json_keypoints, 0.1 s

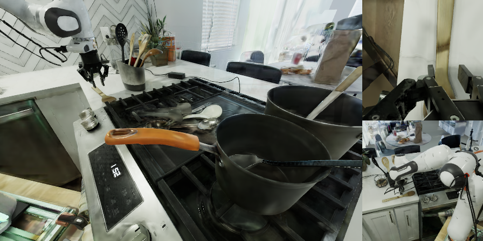R 549 -37 64, 6 11 -99, 85 -53 -1, 37. Camera -50 -633 311, 80 22 -55, 24 -97 -3
{"arm": {"points": [541.6, -50.6, 182.7, 524.3, -21.9, 64.0, 573.1, -52.3, 63.4]}}

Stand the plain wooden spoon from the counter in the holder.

{"arm": {"points": [543.7, -49.1, 144.6, 529.3, -19.3, 25.7, 577.1, -51.0, 25.8]}}
